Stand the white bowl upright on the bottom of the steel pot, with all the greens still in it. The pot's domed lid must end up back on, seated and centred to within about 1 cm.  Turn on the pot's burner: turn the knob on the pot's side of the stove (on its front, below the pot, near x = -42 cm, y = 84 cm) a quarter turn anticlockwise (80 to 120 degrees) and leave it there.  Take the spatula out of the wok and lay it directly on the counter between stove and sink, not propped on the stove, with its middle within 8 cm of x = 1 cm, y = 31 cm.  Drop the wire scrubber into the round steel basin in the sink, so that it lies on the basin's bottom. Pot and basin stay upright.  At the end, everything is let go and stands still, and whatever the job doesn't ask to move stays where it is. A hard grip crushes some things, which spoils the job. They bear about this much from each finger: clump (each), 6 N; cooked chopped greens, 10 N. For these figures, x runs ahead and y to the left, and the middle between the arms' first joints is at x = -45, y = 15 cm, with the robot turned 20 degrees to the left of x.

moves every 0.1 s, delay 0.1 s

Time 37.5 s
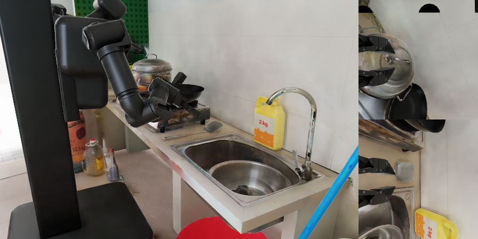C518 R526602590569562539549500413031e469569483 L427533720581553524513523404037e324482641

L439534489489491493500
L441539490490490493500
L449547489491490493500
L453554490492490493500
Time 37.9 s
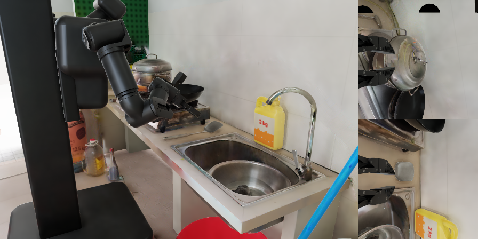C518 R526602590569562539549500413031e469569483 L406543717584547528526511404037e317487629

L462561491494491494500
L468565493496491495500
L478568494497492495500
L484571494498493496500
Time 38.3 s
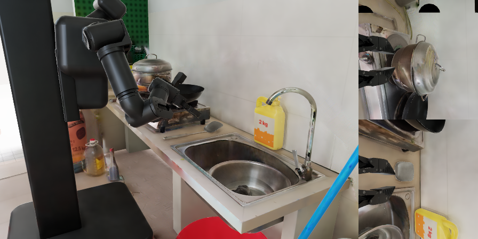C518 R526602590569562539549500413031e469569483 L391566715583541537539503408037e313502624

L488571494499494496500
L489571494500493496500
L491563495500494497500e510548501
L493554495499495497500e512542501
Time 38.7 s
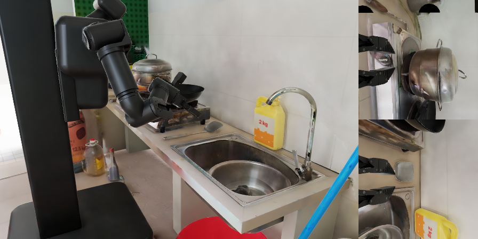C518 R526602590569562539549500413031e469569483 L386592714582535546548502412037e314522623

L496538496499497499500
L498526495
L499513497
L499507496
